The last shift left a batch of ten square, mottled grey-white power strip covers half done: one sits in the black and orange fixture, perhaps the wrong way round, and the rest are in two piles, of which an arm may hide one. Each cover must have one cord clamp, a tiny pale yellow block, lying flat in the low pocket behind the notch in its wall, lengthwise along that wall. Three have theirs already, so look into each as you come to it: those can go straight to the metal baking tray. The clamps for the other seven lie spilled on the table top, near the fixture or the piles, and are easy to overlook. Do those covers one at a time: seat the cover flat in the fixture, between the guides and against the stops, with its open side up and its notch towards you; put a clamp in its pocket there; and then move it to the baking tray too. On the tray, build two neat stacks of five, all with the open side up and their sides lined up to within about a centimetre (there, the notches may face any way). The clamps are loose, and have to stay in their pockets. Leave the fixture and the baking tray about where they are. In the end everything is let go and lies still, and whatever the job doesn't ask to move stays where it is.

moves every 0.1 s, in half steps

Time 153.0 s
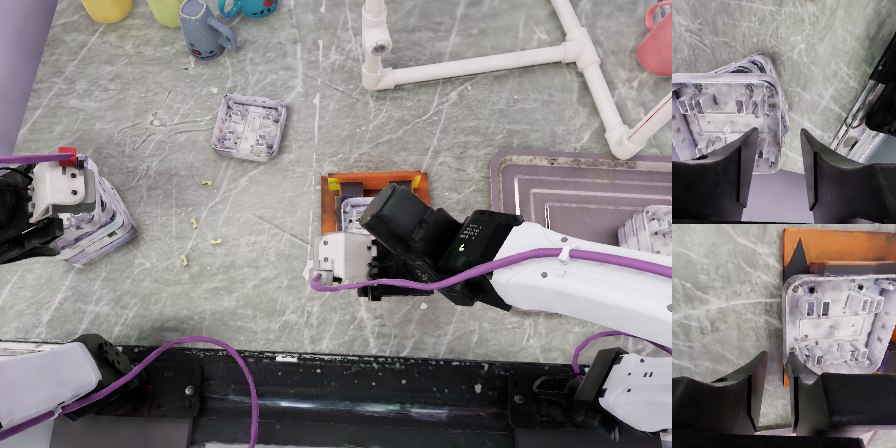C571 R516669290461591513497484599034 L407647297535593511527501404046

R499502503502500499522
R498500513
R499500514
R499500514
R499500514
R499500514
R499500514
R499500514
R499500514
R499500514
R499500514
R499500514
R499500514
R499500514
R499500514
R499500514509500500500
R498500513512500500500
R498502513516500500500
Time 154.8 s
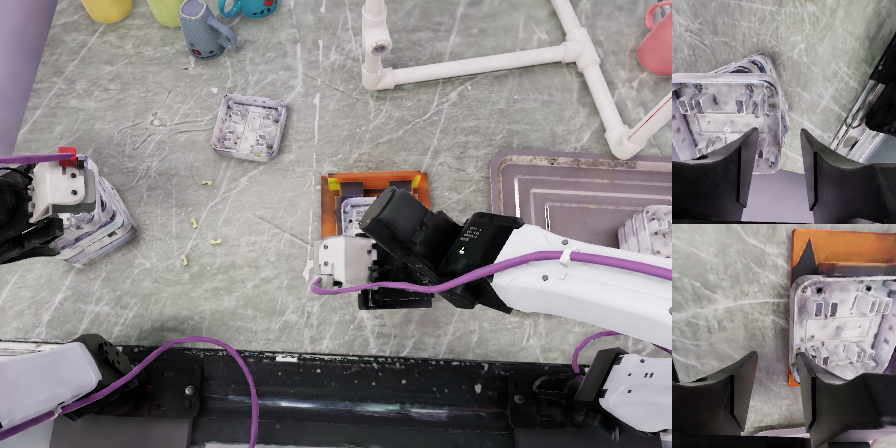C571 R516669289461591513496485599045 L407647297535593511527501404046

R499502514521502500500
R500502516525502500500
R499502519527504499500
R499502519528504501500
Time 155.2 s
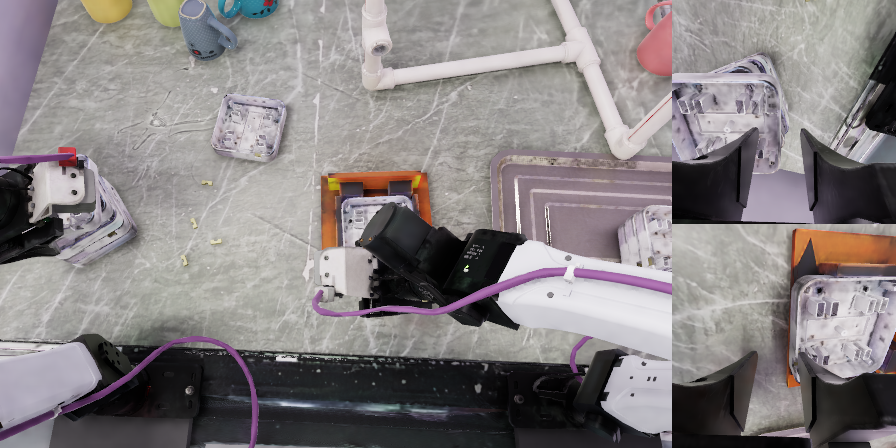C571 R517670289461590520495476597045 L407647297535593511527501404046

R499502519528506501500
R499500519524506502500
R499500519522506502500
R498498517517506502500
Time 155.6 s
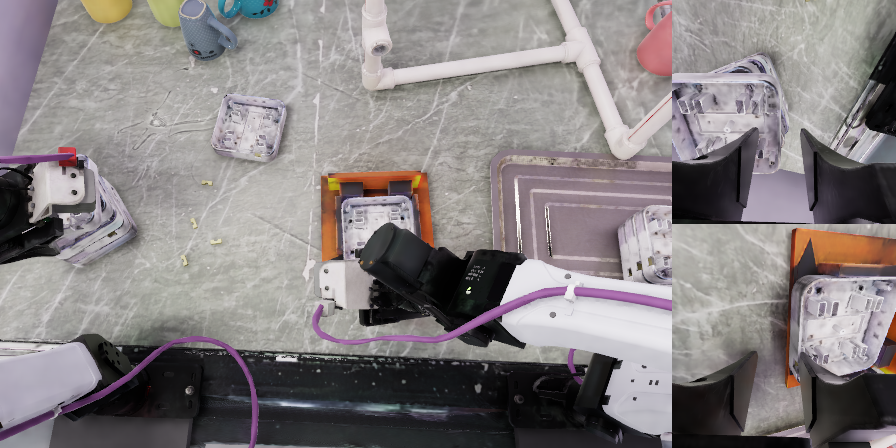C571 R517670289461588528495467594045 L407647297535593511527501404046

R497498515513504502500
R497496515508504502500
R497496515505504502500
R497496515505504502500
R497496515505504502500
R497496515505504502500
R497496515505504502500
R497496515505504502500
R497496515505504502500
R497496515505504502500
R497496515505504502500
R497496515505504502500
R498494517504504503500
R501492518503506501500
R500486516497506502500
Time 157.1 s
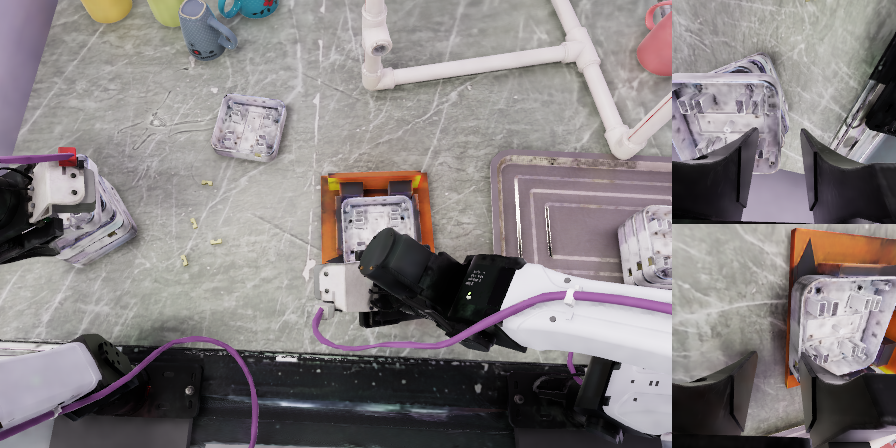C571 R517671289460587529495466594045 L407647297535593511527501404046

R500482516491504500500
R500476516479504500500
R500470516473504497500
R500468516463502495500
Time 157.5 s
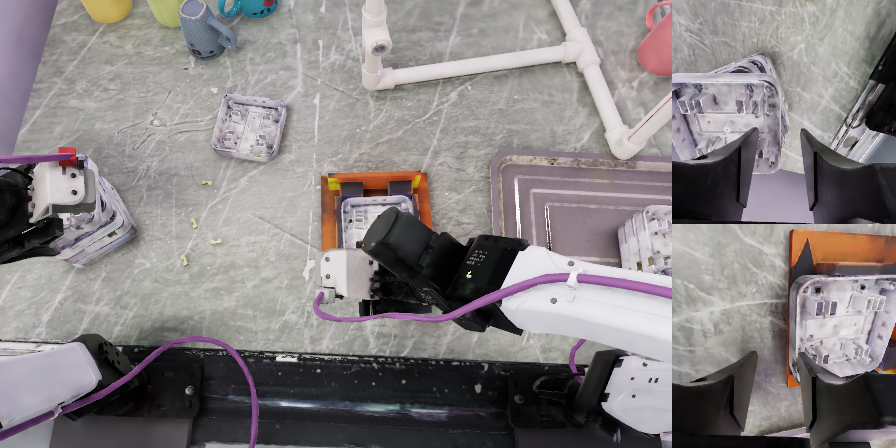C571 R517669290460590520497477597046 L407647297535593511527501404046

R502466515460500495500
R499466507457496497500
R494468490454492500500
R493472483462490501500
